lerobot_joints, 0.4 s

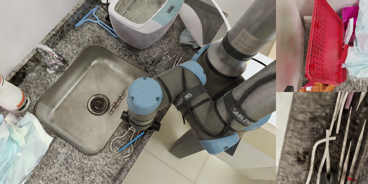R joints -27 -77 -153 -39 90 138, 236 -135 135, 0 0 -100, -97 -25 0, 8. L joints -45 -53 -111 -85 71 41, 372 364 538, 50 0 -87, 0 -100 0, 88. Camera 157 4 874, 20 -30 -93, -83 -55 0
{"right_j1.pos": -27.2, "right_j2.pos": -76.6, "right_j3.pos": -153.3, "right_j4.pos": -38.5, "right_j5.pos": 90.3, "right_j6.pos": 138.4, "right_grip.pos": 9, "left_j1.pos": -44.9, "left_j2.pos": -52.7, "left_j3.pos": -110.9, "left_j4.pos": -84.7, "left_j5.pos": 71.0, "left_j6.pos": 40.8, "left_grip.pos": 100}

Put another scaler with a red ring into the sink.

{"right_j1.pos": -27.3, "right_j2.pos": -77.0, "right_j3.pos": -153.4, "right_j4.pos": -38.0, "right_j5.pos": 90.3, "right_j6.pos": 138.3, "right_grip.pos": 0, "left_j1.pos": -44.9, "left_j2.pos": -52.7, "left_j3.pos": -110.9, "left_j4.pos": -84.7, "left_j5.pos": 71.0, "left_j6.pos": 40.8, "left_grip.pos": 100}
